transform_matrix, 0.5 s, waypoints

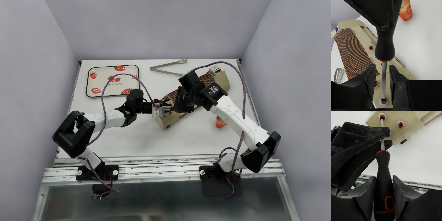R 236 -77 242, 43 33 -84, -3 -92 -38, 26. L 278 -51 177, 8 -98 -15, -86 1 -51, 17. Camera -189 -6 958, 50 -3 -86, -1 -100 3
right matrix: 0.901 -0.030 0.432 0.236 -0.190 -0.924 0.332 -0.077 0.390 -0.381 -0.838 0.242; gripper: 0.026
left matrix: -0.505 -0.859 0.081 0.278 -0.175 0.009 -0.985 -0.051 0.845 -0.511 -0.155 0.177; gripper: 0.017

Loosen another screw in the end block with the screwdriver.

right matrix: 0.902 -0.031 0.430 0.238 -0.190 -0.925 0.330 -0.076 0.388 -0.379 -0.840 0.236; gripper: 0.000
left matrix: -0.505 -0.859 0.081 0.280 -0.175 0.009 -0.985 -0.051 0.845 -0.511 -0.155 0.172; gripper: 0.012
